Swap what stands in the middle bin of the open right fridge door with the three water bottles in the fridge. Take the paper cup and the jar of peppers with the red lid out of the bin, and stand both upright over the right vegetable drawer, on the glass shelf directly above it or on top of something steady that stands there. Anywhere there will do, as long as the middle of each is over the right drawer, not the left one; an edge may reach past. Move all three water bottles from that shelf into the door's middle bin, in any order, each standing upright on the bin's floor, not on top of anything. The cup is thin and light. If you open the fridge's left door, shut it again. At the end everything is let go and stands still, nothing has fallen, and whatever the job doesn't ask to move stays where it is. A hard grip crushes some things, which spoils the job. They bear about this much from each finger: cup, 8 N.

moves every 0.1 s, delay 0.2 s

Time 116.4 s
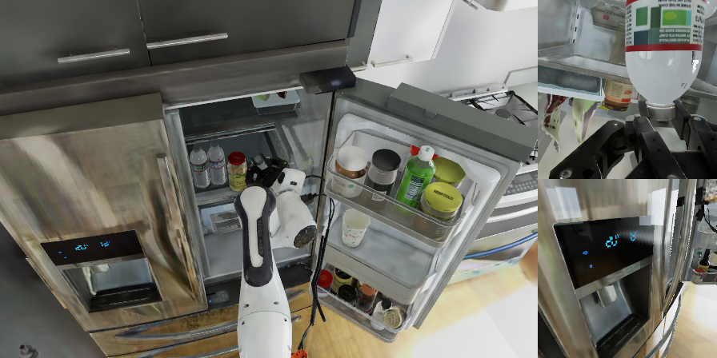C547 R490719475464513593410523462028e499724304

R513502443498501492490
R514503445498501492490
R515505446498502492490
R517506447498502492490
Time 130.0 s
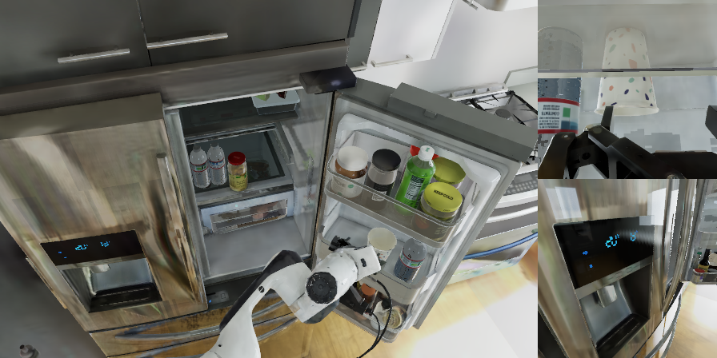C547 R569753418547556568419499558088e457739294

R504502490497508500500
R505502490498509500500
R505501490498508500500
R503501490498506499500
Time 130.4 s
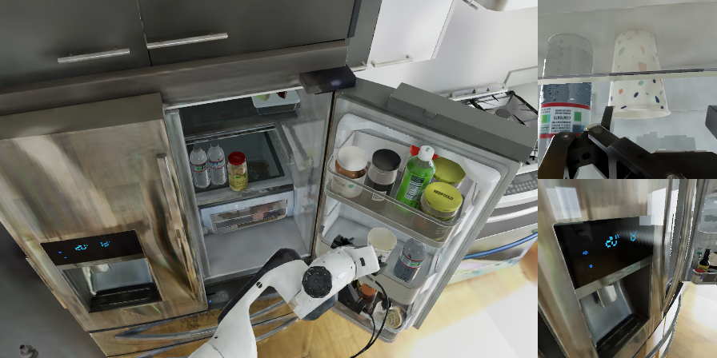C547 R571754418552557563424498565088e454739298

R500499491498503499500
R499499491498502499500
R498498492498502499500
R498499492498502499500
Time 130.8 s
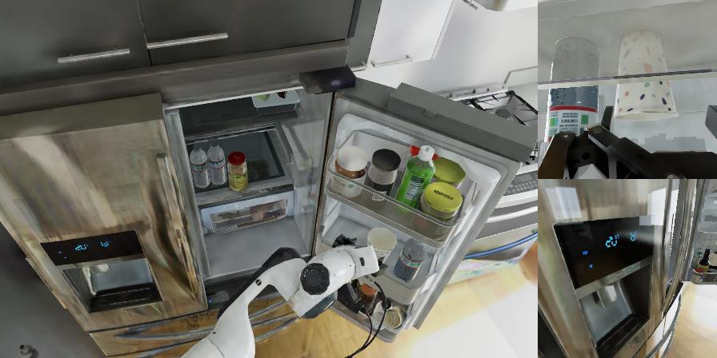C547 R572755417555557561427498568088e453740300

R498499493
R498501494
R498502496
R499503497
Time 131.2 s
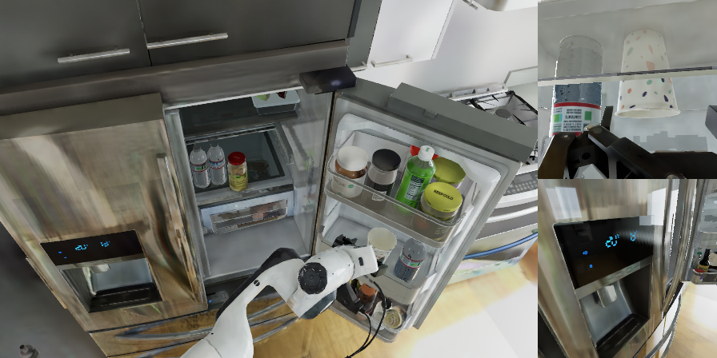C547 R572754416556557560428499569088e452740300

R500503498
R500503499
R500502499
R500502500
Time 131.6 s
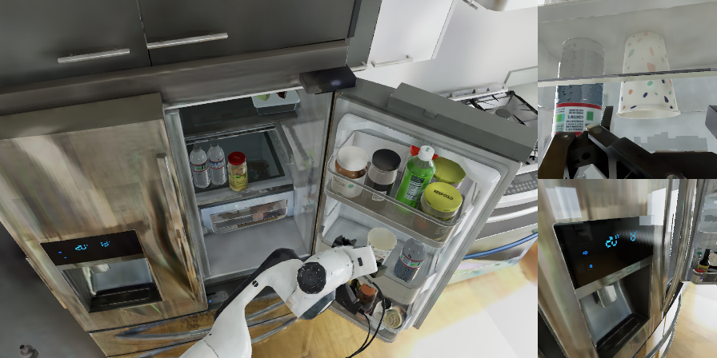C547 R572754415556558559428500569088e451741300

hold
hold
hold
hold
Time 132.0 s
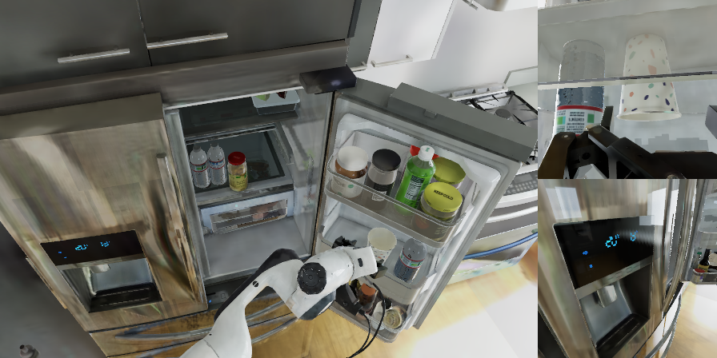C547 R572755415556558559428500569088e451741300

hold
R505505506499500500500
R510510511499501501500
R517517518498502502500
R523520523498503502500
R524515522499502501500
R524510523499501501500
R521505523500500502500
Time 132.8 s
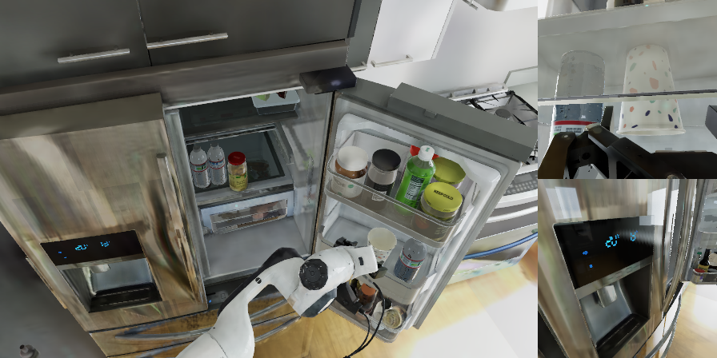C547 R574761418556561556429501571088e453739303

R519503523
R517501522501500501500
R515499518
R513498516
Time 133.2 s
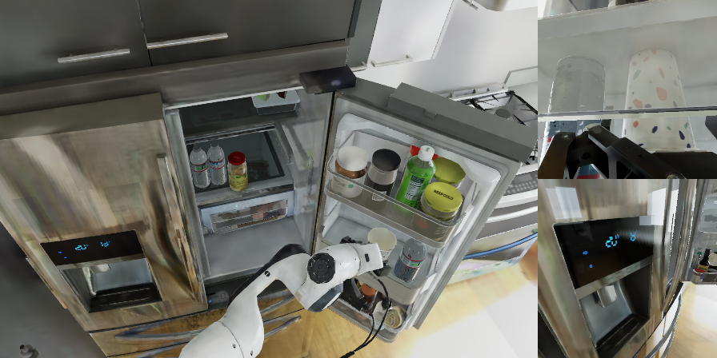C547 R578765421556563554430501572088e457736308

R512498516501500500500
R512498516
R512499516501499500500
R513499516501499501500
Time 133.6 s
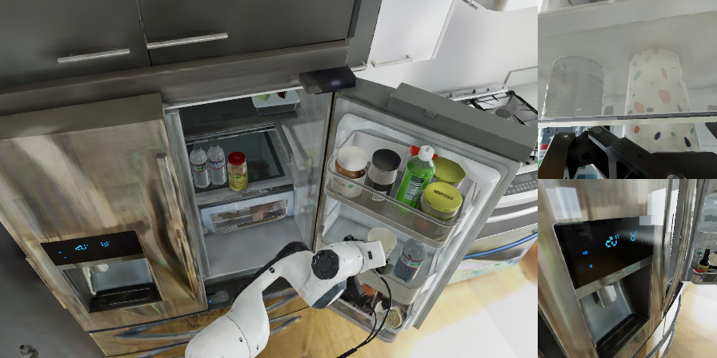C547 R580766423555564553430501572088e459735310

R511498514
R510496513
R508495511
R507494510
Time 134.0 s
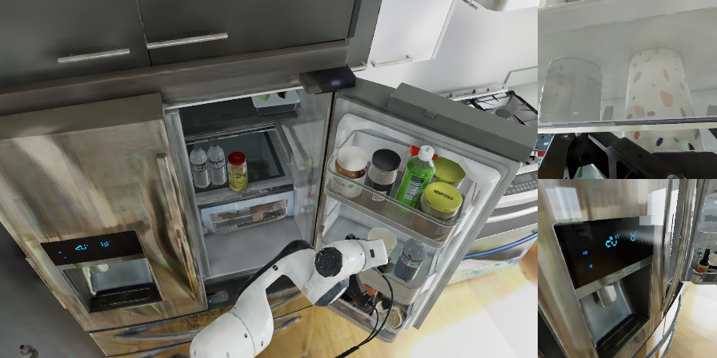C547 R582768425555565553430500572088e461733312

R506494510
R506494509
R506495508
R505497506
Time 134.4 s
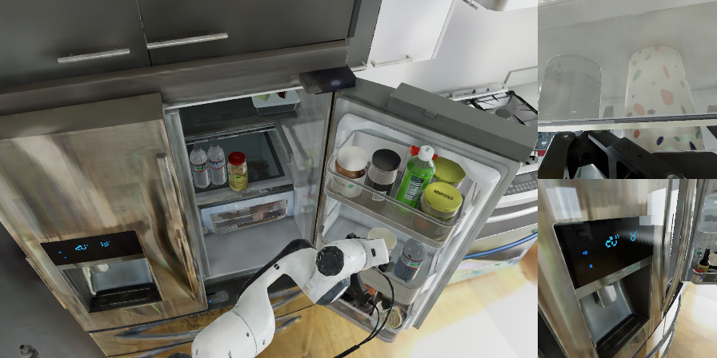C547 R582767426554565553430500572088e463733312

R503499504
R501500502
hold
hold
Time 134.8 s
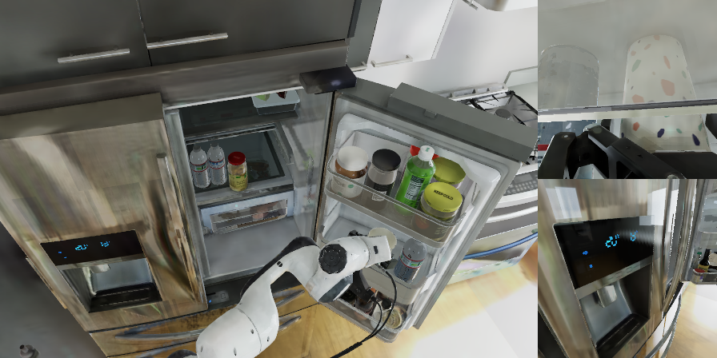C547 R584766428554565554430499571088e464732313

R499500498
R499500498
R499500498
R499500498
R499500498
R499500498
R499500498
R499500498500500499489
R499500498500500499489
R499501498500500499493
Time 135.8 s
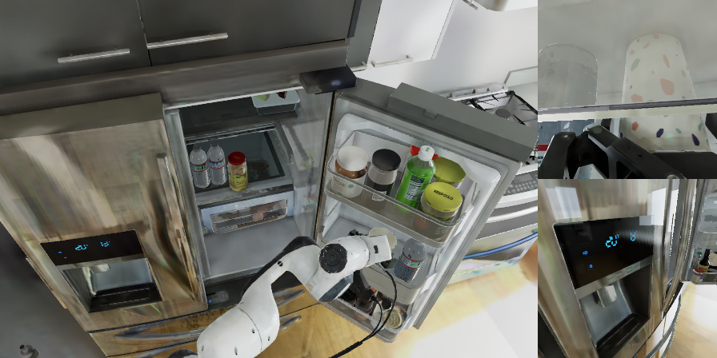C547 R584766428554564554430499571087e465732313

R499501498
R499502498
R499502499
R499502499
